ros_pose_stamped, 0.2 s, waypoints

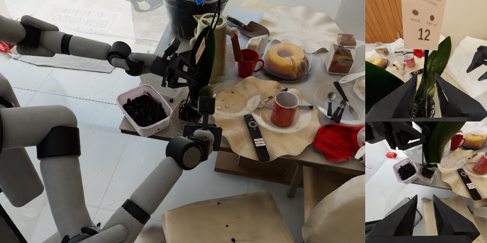R 427 -276 202, 48 67 -56, 73 -66 -16, 34. L 544 -152 249, 50 -84 -21, -86 -51 0, 39. Camera -87 -751 990, 47 49 -73, 72 -69 0
right_pose: {position: {x: 0.4266, y: -0.2764, z: 0.2023}, orientation: {x: -0.822, y: -0.325, z: -0.394, w: 0.253}}
right_gripper: {position: 0.0342}
left_pose: {position: {x: 0.5438, y: -0.1523, z: 0.2486}, orientation: {x: 0.675, y: -0.383, z: 0.547, w: 0.313}}
left_gripper: {position: 0.0393}

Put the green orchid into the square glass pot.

right_pose: {position: {x: 0.4266, y: -0.2766, z: 0.2017}, orientation: {x: -0.823, y: -0.323, z: -0.394, w: 0.251}}
right_gripper: {position: 0.0348}
left_pose: {position: {x: 0.5438, y: -0.1497, z: 0.2477}, orientation: {x: 0.679, y: -0.382, z: 0.545, w: 0.309}}
left_gripper: {position: 0.0405}
